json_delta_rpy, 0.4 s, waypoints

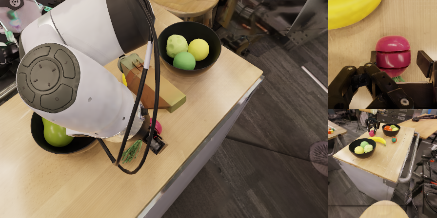R 717 -59 33, 3 32 -95, 99 -10 0, 62. Camera 879 -195 553, -30 35 -89, 76 65 0

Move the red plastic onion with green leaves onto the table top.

{"arm": {"position": {"x": 0.5, "y": -0.5, "z": 3.0}, "rotation": {"roll": 0.1, "pitch": -0.1, "yaw": 0.0}, "grip": 0.70}}
